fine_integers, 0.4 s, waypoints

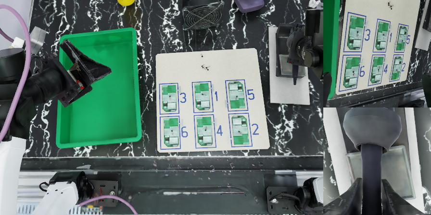R 407 -299 79, 61 -13 -78, -20 -98 0, 17. L 258 228 257, 68 -41 -61, 19 -71 68, 87. Camera 3 11 850, 29 9 -95, 4 -100 -8
40730,-29945,7869,28895,-2915,10036,1673,25783,22771,25672,22921,5781,8161,8718

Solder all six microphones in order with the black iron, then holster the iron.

41004,-30055,7698,28904,-2913,9979,1354,25781,22759,25683,22913,5760,8181,8754
